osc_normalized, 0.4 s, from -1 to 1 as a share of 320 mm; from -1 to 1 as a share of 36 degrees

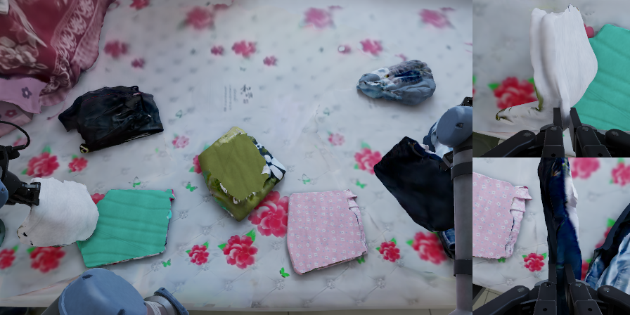R 564 -522 382, 0 1 -100, 45 -89 0, 9. L 381 641 282, 0 0 -100, 35 -94 0, 9. Camera 163 22 1062, 48 5 -88, 10 -100 0

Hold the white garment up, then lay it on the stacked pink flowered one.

[0.000, 0.000, 0.000, 0.000, 0.000, 0.000, 1.00, -0.005, 0.002, 0.026, 0.000, 0.000, 0.000, 1.00]
